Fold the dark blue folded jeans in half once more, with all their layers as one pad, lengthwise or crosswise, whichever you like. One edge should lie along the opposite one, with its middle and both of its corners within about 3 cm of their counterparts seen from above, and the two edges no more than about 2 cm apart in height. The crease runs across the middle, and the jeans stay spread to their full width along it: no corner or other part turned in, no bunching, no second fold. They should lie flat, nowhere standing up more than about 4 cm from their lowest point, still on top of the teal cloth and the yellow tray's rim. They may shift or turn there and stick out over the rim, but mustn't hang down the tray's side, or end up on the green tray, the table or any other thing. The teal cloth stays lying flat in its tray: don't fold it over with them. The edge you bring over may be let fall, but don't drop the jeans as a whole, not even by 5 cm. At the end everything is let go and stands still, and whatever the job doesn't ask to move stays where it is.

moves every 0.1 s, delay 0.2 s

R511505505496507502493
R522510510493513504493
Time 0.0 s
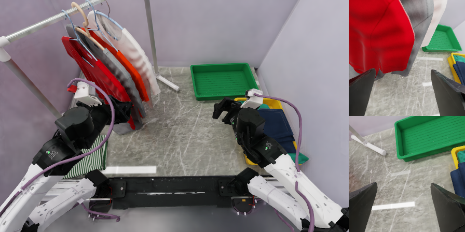C559 R554649351498524597596527495087 L453629341523519595590458487087

R531514515490519505488
R536513517489522507492
R534507517491522509488
R534504516492523509492
R534505516492523509488
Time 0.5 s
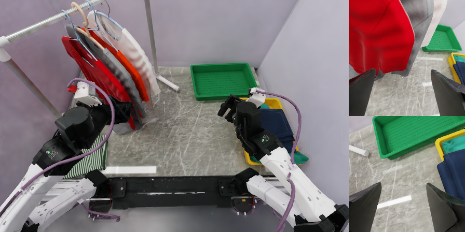C559 R565657356517538591592526472071 L453629341523519595590458487087

R534505515492523509492
R536505516492524509488
R536507515492524508492
R535508515492524508488
R535508514491524508493
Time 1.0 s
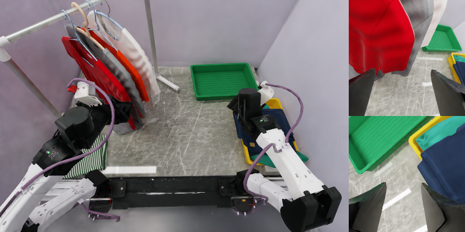C559 R578663363537553576578527444053 L453629341523519595590458487087

R535508514491524507488
R536509513491525507492
R535512512491525506492
R534513510491525506500
R534514509490525505500
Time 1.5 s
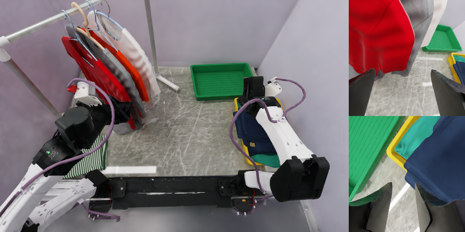C559 R590669369549567556557524421038 L453629341523519595590458487087

R534514508490526504500
R534516507489526504500
R534517505489526503500
R532517503489525502500
R528514500490523501500
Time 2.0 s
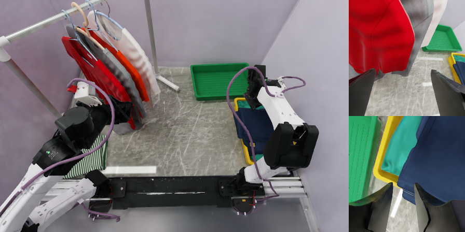C559 R600678376554578531531515406036 L453629341523519595590458487087

R524510498491520500500
R519503495494515499500
R517501494494512498500
R516500494494511498500
R516500497495510498500
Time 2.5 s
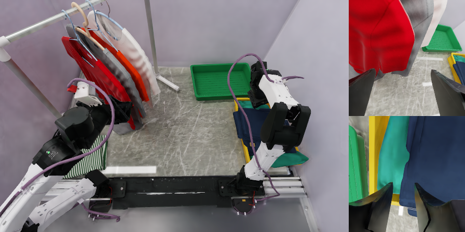C559 R606684378554583512511507401036 L453629341523519595590458487087

R516502497494510498500
R516502495494509498500
R515501496494509498500
R514502496495509498500
R512500495495507498500
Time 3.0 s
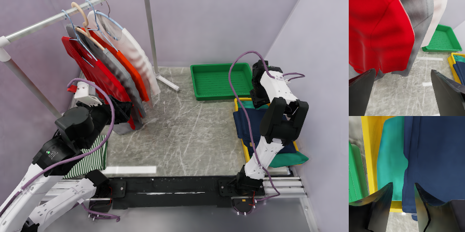C559 R609687379553585504503503400036 L453629341523519595590458487087

R510498493496505497500
R508496493497504497500
R508495494498503497500
R508495494498503497500
R508495495498502497500
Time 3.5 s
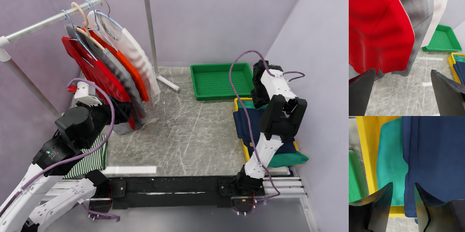C559 R610688380553585500499501400036 L453629341523519595590458487087

R507495495498502497500
R506496497498501497500
R504498498
R502500499
hold
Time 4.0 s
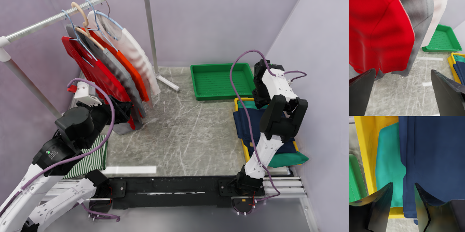C559 R612686379555584498497500400036 L453629341523519595590458487087

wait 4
R499503501
R499506501
R499506501
R499509500
R499512501500499500500
R499512501
R499514500
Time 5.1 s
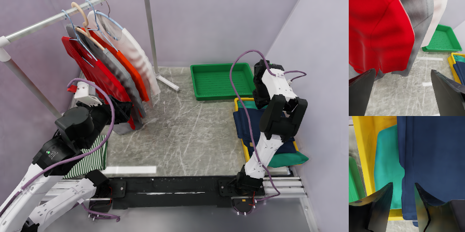C559 R613687379555583498497499400036 L453629341523519595590458487087

R498516499
R498515498499498500500
R498516498
R498516499
R498513500
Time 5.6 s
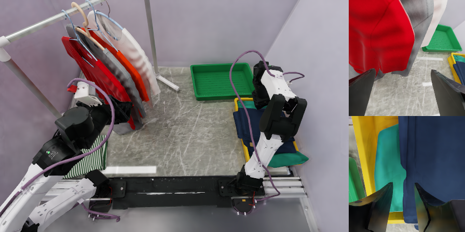C559 R613690379555583498497500400036 L453629341523519595590458487087

R498514499
R498515498
R498516497498497501500
R498516498498497500500
R498517498
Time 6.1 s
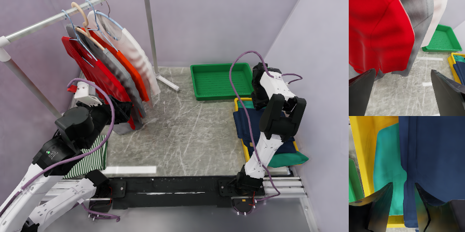C559 R613692379555583498497500400036 L453629341523519595590458487087

R498516498
R498517498
R498516498
R498516498
R497518497
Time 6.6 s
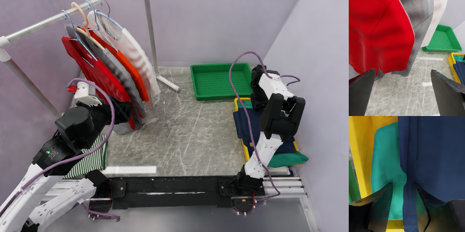C559 R613695380556583499497501400036 L453629341523519595590458487087

R500500500500500500500
hold
hold
hold
R500501500500500500463
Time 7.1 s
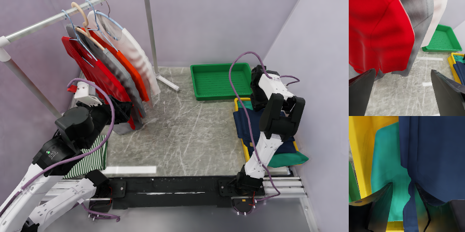C559 R613695380556583499497501400036 L453629341523519595590458487087

R499501500500500500463
R499502501500500500477
R499502502501500501491
R499502502501500501491
R499501502501500501491
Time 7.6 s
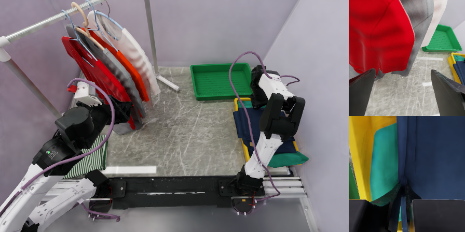C559 R613695379556583499497500400009 L453629341523519595590458487087

R499501501
R499501501
R499501502
R499501501
R499501501
R499501501
R499501501
R499501501
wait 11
R498489494499499500491
R496476489498498501491
R496462482498498501491
R495449475499497501491
R496435467501498500491
R498428459502498499491
R500430452503498498491
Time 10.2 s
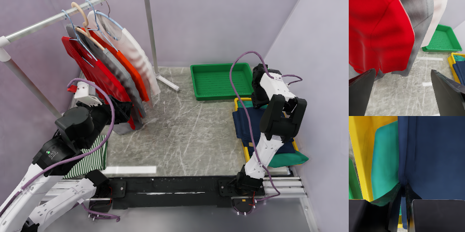C559 R612688377554584501498503400009 L453629341523519595590458487087

R501436449504499498491
R501445446506499498491
R501453442506498498491
R501466441506498498491
R501475442507498498491
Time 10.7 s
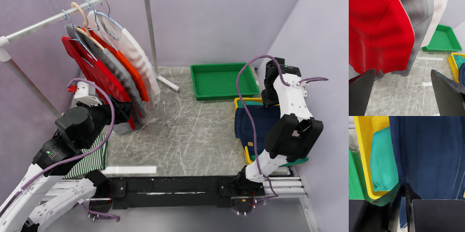C559 R611667362554584509497512401009 L453629341523519595590458487087

R501485454505498498491
R501494459507498498491
R501501462508497498491
R501504467508497498491
R501507467509497497491
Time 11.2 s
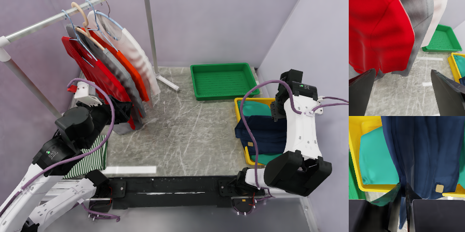C559 R611663343554583516496521402009 L453629341523519595590458487087

R502512470510497497491
R502514476507497497491
R502516476509497497491
R503517480511496497491
R503516485509496497491
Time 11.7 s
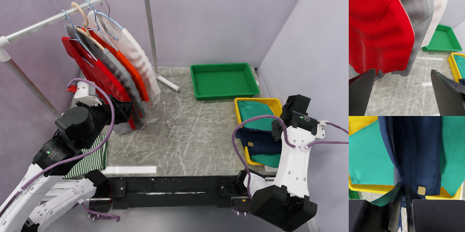C559 R611669329554580524496531405009 L453629341523519595590458487087

R503515487509496496491
R503510494510495495491
R504512492510496495491
R504508493507497496491
R504504497507496496491
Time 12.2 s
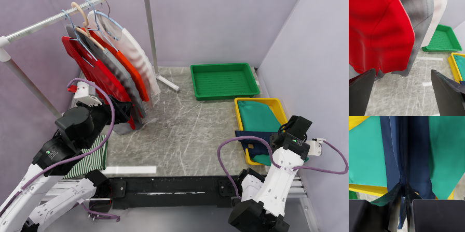C559 R610679321554578532494541409009 L453629341523519595590458487087

R504504499506496496491
R504507498505497496491
R503505498505497496491
R503504499504497495491
R504506498503497496491
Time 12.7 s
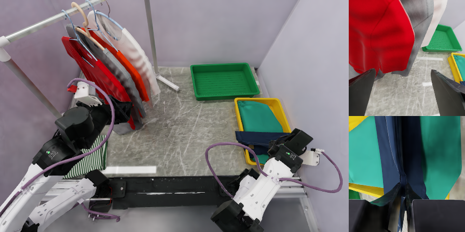C559 R610681318555574539496549413009 L453629341523519595590458487087

R504507497503497496491
R504508497502498497491
R504507497500498497491
R503506499498498497491
R503505499498498497491
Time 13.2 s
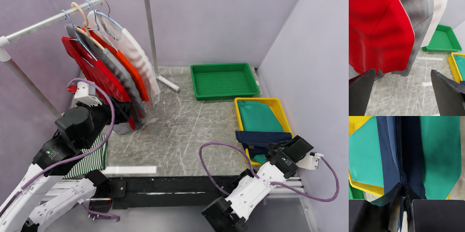C559 R611682318555571544497555416009 L453629341523519595590458487087

R503505498498499497491
R503505498497499497491
R503504498497499498491
R503504498497499498491
R504504497497500498491
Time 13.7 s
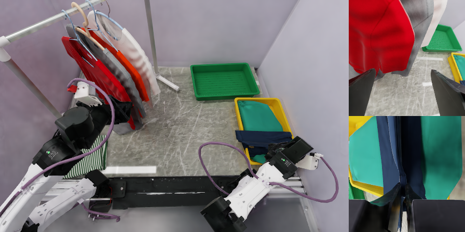C559 R611683318555570545498555417009 L453629341523519595590458487087

R503504498498500498491
R502503498
R502501498
R502498498
R503496499
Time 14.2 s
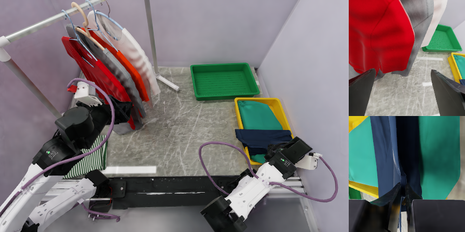C559 R611685317555571544499553415009 L453629341523519595590458487087

R502496500
R502495500
R502496500
R502496500
R502496501
R502496501
R502496501
R502496501
R502496501
R502496501
R502496500
R501496501
R501496501500500499527
R501496501500500499527
R501497500500500500524
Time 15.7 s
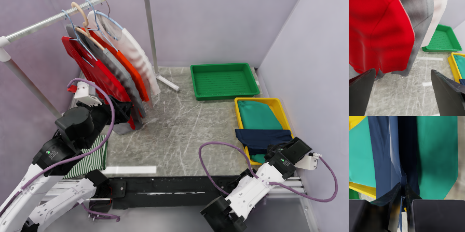C559 R611685317556571543499553415011 L453629341523519595590458487087

R498501501
R495505501500498503500
R494505501500498503500
R495505501500498503500
R493486504496500500517
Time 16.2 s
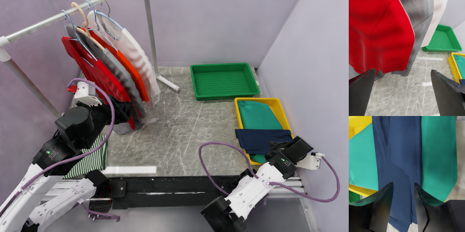C559 R613683317559569543500553415035 L453629341523519595590458487087

R492468506492502496517
R493450507488504492530
R498444502486509489518
R504449493483515489530
R505453488481518488518
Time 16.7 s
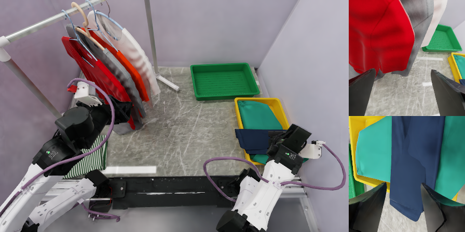C559 R608668324559567545509549414069 L453629341523519595590458487087

R507472483484516491513
R508488478488514493500
R510503473491512495500
R507503475494509496500
R506502482495506496500
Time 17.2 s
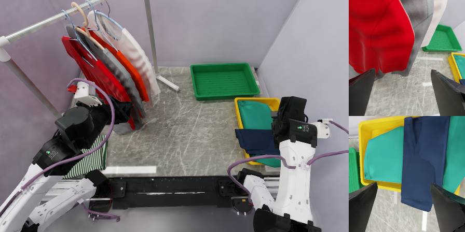C559 R608656326566569529503537407086 L453629341523519595590458487087

R505502485496505496500
R504502488496503497500
R503502492497502498500
R501503496
R501504499
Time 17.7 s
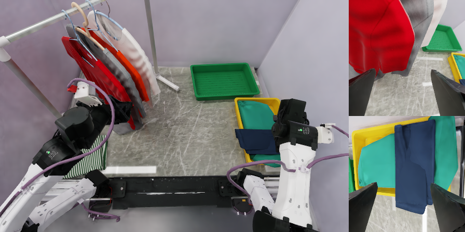C559 R609656322570567524500535406086 L453629341523519595590458487087

R500503500
R499503501
R499503501
R499502501
hold
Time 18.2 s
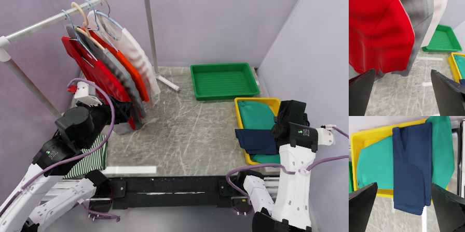C559 R609656321571566524499534406086 L453629341523519595590458487087

hold
hold
hold
hold
hold
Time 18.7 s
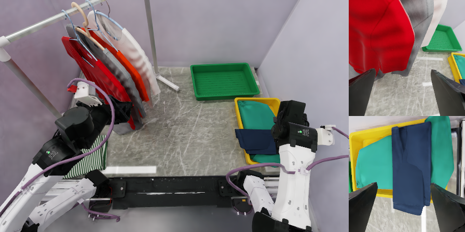C559 R609656321571566523499534406086 L453629341523519595590458487087

hold
hold
hold
hold
hold
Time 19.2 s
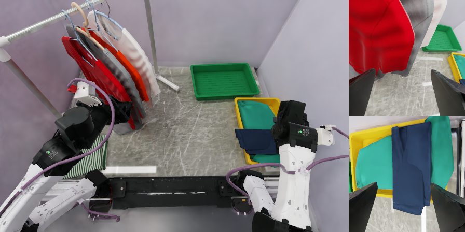C559 R609656321571566523499534406086 L453629341523519595590458487087

hold
hold
hold
hold
hold
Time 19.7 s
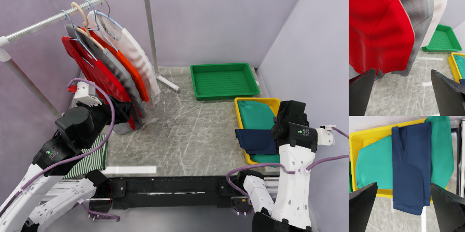C559 R609656321571566523499534406086 L453629341523519595590458487087

done
